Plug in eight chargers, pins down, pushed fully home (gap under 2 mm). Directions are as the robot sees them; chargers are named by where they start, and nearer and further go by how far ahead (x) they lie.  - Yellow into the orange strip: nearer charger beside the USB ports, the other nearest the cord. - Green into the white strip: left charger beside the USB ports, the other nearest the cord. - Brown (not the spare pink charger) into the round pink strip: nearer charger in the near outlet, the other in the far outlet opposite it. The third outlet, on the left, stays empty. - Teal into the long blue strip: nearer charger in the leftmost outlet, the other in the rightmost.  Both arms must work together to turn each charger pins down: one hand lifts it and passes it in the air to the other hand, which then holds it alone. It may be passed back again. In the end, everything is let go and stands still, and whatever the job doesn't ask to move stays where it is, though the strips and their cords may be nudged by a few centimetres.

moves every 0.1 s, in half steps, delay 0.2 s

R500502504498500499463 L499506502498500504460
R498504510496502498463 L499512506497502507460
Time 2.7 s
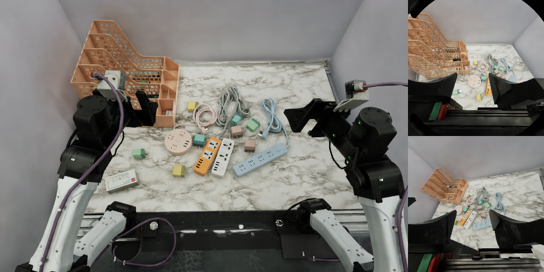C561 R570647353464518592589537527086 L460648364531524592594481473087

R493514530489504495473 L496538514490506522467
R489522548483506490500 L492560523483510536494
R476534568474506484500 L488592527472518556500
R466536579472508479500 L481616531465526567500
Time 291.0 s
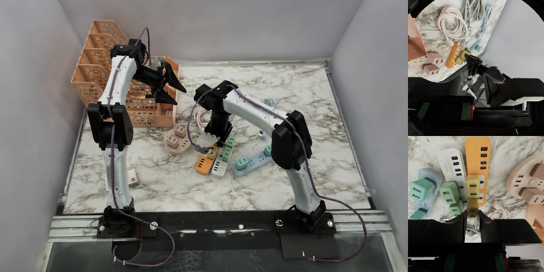C561 R519718370494598480410503543026 L485687397584554497553420527057

R494500499
R498506495
R501508494
R502506495
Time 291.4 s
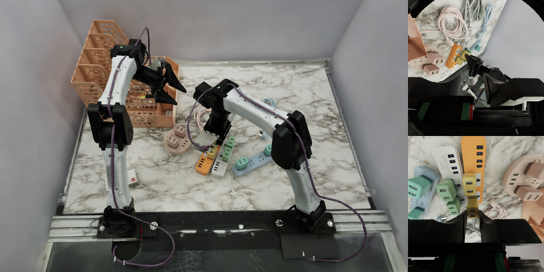C561 R517716371492598482409500542027 L485687397584554497553420527057

R504502495
R505498498
R505498498
R505498498
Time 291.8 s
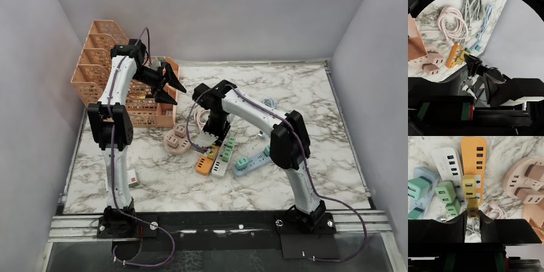C561 R517718371493598481409501541027 L485687397584554497553420527057

R503498497
hold
hold
hold
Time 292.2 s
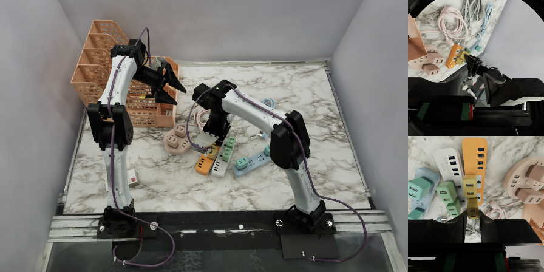C561 R517717370494598481409502541027 L485687397584554497553420527057

hold
R504500500
R509500500
R510500498500502500490
R512500499
R512500499
R509498500
R509498500
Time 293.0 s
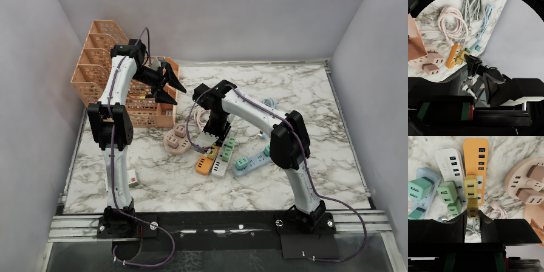C561 R518718370494598480409503541027 L485687397584554497553420527057

R509496500
R508496501
R504490506505502504490
R503488503
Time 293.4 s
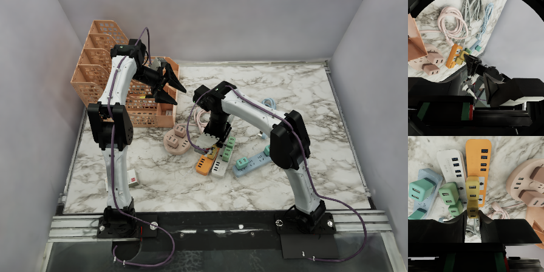C561 R518719369495598479409504541027 L485687397584554497553420527057

R501490503
R498494504
R498500504
R497504503
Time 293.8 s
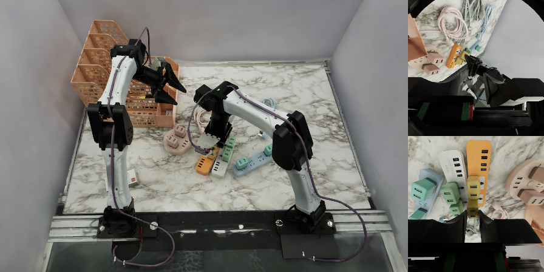C561 R519717369494598480409502541026 L485687397584554497553420527057

R498502504
hold
hold
hold
